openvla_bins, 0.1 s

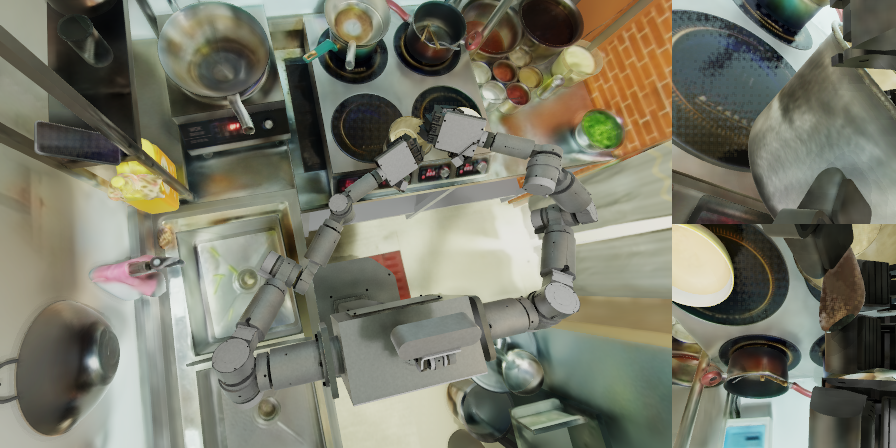R 316 -288 917, 16 -44 88, 77 62 17, 0, tips -62 -83 120, -60 -94 119, -31 -92 93, -6 -90 63. L 216 -228 1035, -3 -22 98, 51 -84 -18, 0, tips -58 103 102, -55 109 108, -26 117 109, -11 105 31. Camera 1399, 10 -21 -97

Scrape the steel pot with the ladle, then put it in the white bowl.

128 129 131 128 128 128 0 128 128 128 128 128 128 128 128 128 128 128 128 127 127 128 127 129 126 0 128 128 128 128 128 128 128 128 128 128 128 128
